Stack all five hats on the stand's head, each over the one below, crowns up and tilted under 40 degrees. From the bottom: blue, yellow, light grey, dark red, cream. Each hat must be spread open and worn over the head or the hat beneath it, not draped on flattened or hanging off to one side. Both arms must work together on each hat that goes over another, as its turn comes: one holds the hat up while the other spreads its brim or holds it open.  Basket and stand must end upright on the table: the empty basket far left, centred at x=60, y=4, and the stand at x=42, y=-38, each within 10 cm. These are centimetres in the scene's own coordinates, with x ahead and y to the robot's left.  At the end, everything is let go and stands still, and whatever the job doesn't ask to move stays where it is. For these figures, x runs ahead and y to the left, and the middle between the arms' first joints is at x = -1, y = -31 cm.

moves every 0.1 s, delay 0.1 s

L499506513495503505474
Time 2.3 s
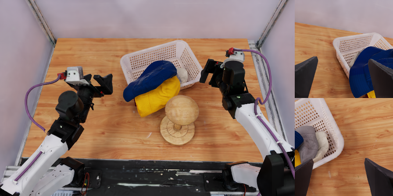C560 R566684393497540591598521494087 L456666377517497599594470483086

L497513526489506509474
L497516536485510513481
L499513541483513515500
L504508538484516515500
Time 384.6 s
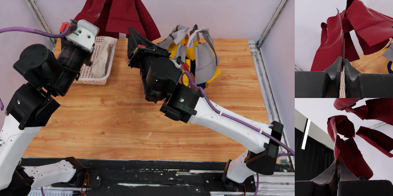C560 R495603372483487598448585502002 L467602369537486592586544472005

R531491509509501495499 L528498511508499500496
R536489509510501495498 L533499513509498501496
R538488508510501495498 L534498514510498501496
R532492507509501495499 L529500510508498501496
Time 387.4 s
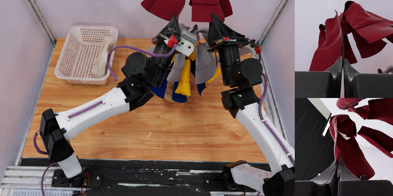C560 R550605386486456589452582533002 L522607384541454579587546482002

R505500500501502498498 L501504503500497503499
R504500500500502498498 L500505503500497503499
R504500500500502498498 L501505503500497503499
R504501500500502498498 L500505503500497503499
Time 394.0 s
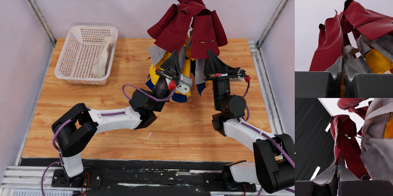C560 R554638382489446583454577544002 L525640382544445571585551486002

R499498498 L498500496500497500499
R499498498 L498500496500497500499
R500499498 L499500497
hold
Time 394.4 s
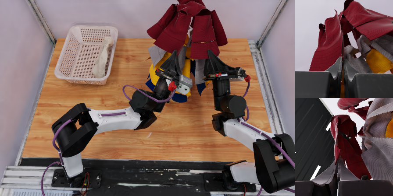C560 R553638381489445583454577545002 L525640381544445571585550487002

hold
hold
hold
hold
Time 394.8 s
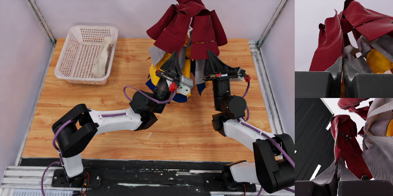C560 R553637381488444582454577545002 L525640380543445572585550488002

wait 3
R501500501499500500514 L500501501499500500514
R500501501499500500510 L500501501499500500511
R500501501499500500508 L501500501500500500509
R492503501498497498500 L506498497502504501500
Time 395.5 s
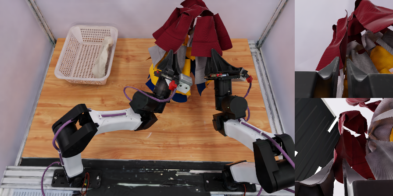C560 R556636381493443582454575549012 L522641382537447576587549491013

R490505501498496497500 L509497496503506502500
R490505501498496497500 L509497496503506502500
R490505501498496497500 L509497496503506502500
R491505502498496497500 L508497496502505501500
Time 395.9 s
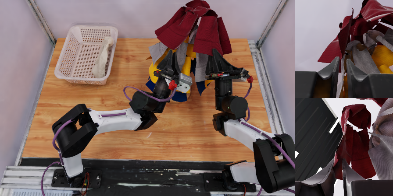C560 R556636381493443582454575548012 L523641382538446575587549491013

R493505502498497498500 L506498497501504501500
R495504502498498498500 L504499498
R497503502 L502500499
R498502501
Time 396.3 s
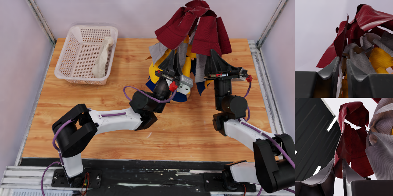C560 R555637381490444582455576546012 L525640381542446573585551489013

hold
hold
L498499500
L498498500
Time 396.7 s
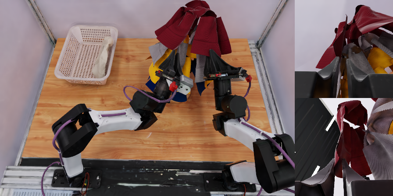C560 R554638381489445583455577545012 L525641381543446573585551488013

L498498500
L498498500
L498498500
L498498500
L498498500
R501503498 L497504494
R500507497 L495509488
R499511495 L491513482500498500500
R499514494 L486509479500497500500
R500515493 L479499475499496501513
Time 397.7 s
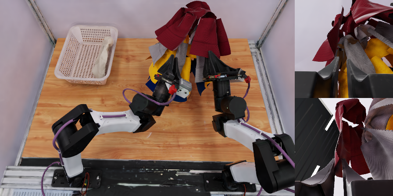C560 R553639381488445583455577544012 L524647380544450574583554487013

R501515495500502500500 L474493476499496501513
R502512497 L476489482499496501510
R503510498 L480493487499496502500
R503509499499503500500 L486501490497496505500
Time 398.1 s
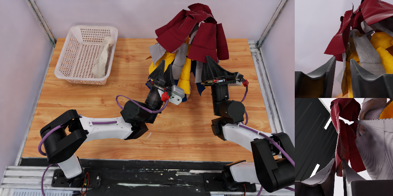C560 R552642379487446583454578543012 L517645374542450576584553488025

R503510499 L489508490496496508500
R503510500498502500500 L491507491496496507500
R503509499 L492503492497497506500
R503507499 L494504493498497505500
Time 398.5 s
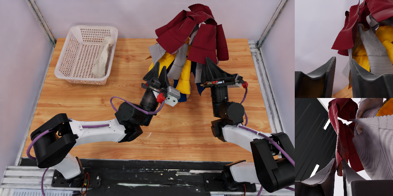C560 R552644378487447584454578542012 L512646372542454579582556489025

R503509499499503499500 L498505495499498505500
R503510498499503499500 L500504495499499504500
R502512497498503499500 L502503496500499503500
R503509498 L502502496
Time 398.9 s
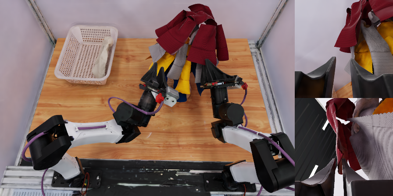C560 R552646378486449585455579541012 L511646371542457580581558489025

R503506498 L502501496
R504502499 L502501495
R504502499 L502501496
R504502499 L501501498
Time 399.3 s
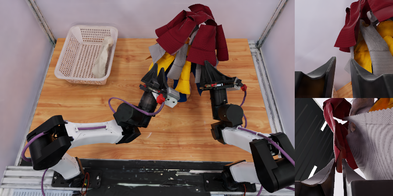C560 R552647377486449585455580540012 L511647371542457580580559489025

R504502499
R504502499
R503500499
R502499499
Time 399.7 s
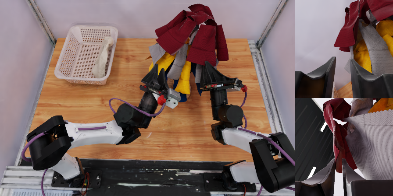C560 R552648377488450586456580541012 L511647370542458580580560490025

R501498499
R501498499
hold
hold
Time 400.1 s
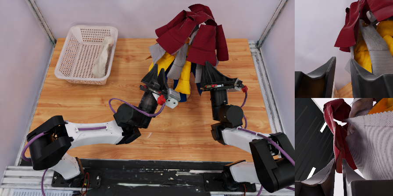C560 R553648377488450586457580541012 L511646370542457580580559490025

hold
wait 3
L505499503493501502495
L509497506487502504495
L513493508481503505500
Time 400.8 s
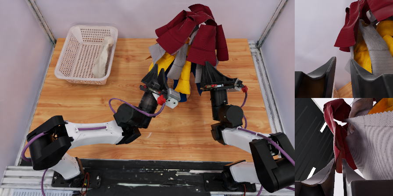C560 R553648377488450586457580541012 L512649371543462582578561488021

L514482508478504504500
L513480508477504503500
L514487508475504505500
L512498507477503506500
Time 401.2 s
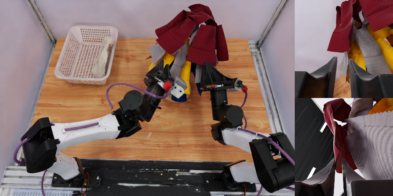C560 R553648377488450586457580541012 L516643373546475585576560476021

L509504506479502507500
L507507506482502506500
L506506506483501506500
L504505506488501504500
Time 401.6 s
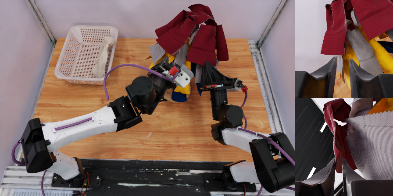C560 R553648377488450586457580541012 L520641373550492586572558463021

L502503505492501502500
L499502504495500501500
L499498504497500499500
L500494504
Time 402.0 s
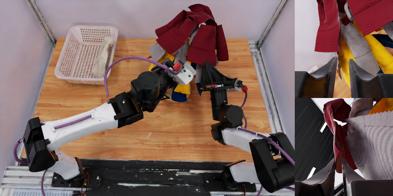C560 R553648377488450586457580541012 L520644374550502587570559459021

L500491504499500497500
L500490504
L500492502
L500496500
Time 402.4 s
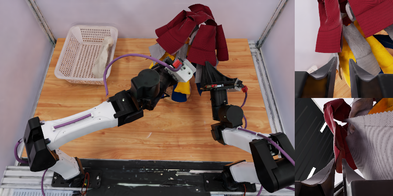C560 R553648377488450586457580541012 L520642375550501587571557458021

hold
hold
hold
R500498499
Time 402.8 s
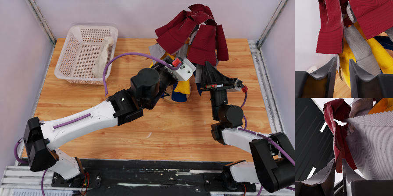C560 R553648377488450586457580541012 L520642375550502587571557458021

L503500505
R500498499 L506500510
L508499514
L509499516
L508498514
L507497512
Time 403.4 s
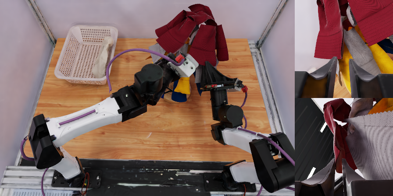C560 R553648377488450586457580541012 L523643379550502587571557458021

L506497510
L504498506
L504498506
L504499506
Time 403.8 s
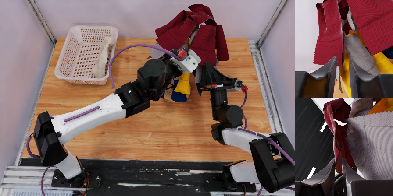C560 R553648377488450586457580541012 L524642382550502587571557458021

R500498499 L504498508
L504499509
R501498499 L503499506500500500479
R501498499 L502499503500500500479
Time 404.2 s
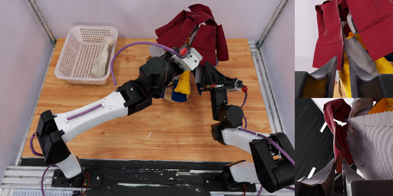C560 R553648377488450586457580541012 L526642384550502587571557458012

R500498499 L501499501500500500488
L499497500
R500498499 L499497501
R501498499 L499497501
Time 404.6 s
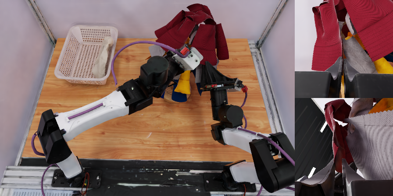C560 R553648377488450586457580541012 L526643384550503586570557457002

L499497501
L499497501
R500498499 L499497501
R500498499 L499498500
L499498500
R501498499
R501498499
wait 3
R500498499
R500498499
R500498499
R501502493
R502506487499500499500
R504507481497500497500
R506505476496500496500
R509501477493501491508 L495500497504502496499
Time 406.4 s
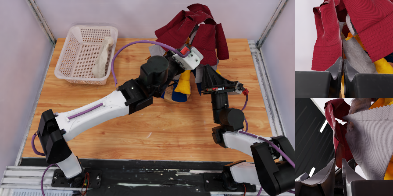C560 R555646371489447584455578544012 L526642384551502586570557457002

R510513487484502485508 L490502494507503493499
R508529499473502477506 L486505492509504491499
R506545510464503472500 L482502490511504489499
R504554517457502469500 L482496490512505487499
